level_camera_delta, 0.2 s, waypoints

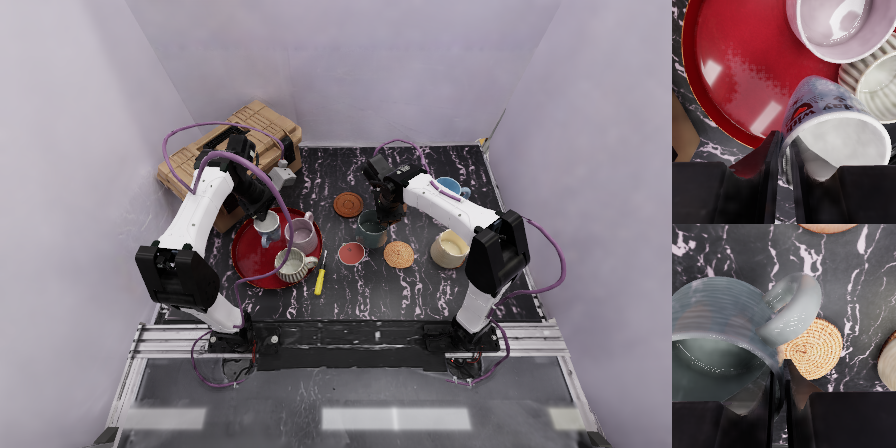R 137 733 445, 5 94 34, 99 -9 10, 6. L -228 674 433, 26 95 19, 62 -1 -79, 6. Camera 852, -2 86 51, 100 3 0

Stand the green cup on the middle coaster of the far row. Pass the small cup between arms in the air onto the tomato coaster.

R545492554498551497494 L500500500500500500494
